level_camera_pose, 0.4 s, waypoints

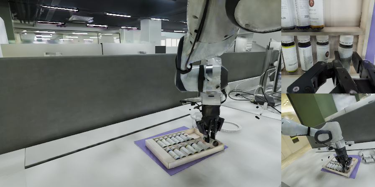R 292 365 644, 2 100 -6, 93 1 37, 22. Camera 404, -1 23 97, 100 2 0
R573591411502600494593501537022

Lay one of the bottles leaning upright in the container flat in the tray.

R573594411500600499592501540000
